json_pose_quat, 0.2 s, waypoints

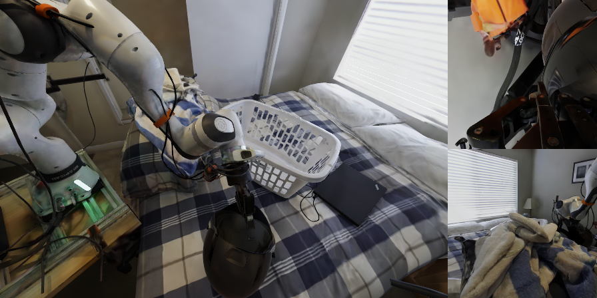R 283 -665 263, -49 -71 -50, 29 41 -86, 8. Camera 94 -728 732, 55 47 -69, 66 -75 1
{"arm": {"position": [0.283, -0.665, 0.263], "rotation": [0.146, -0.262, -0.827, 0.476], "gripper": 0.008}}

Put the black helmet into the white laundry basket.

{"arm": {"position": [0.292, -0.643, 0.344], "rotation": [0.148, -0.257, -0.828, 0.475], "gripper": 0.000}}
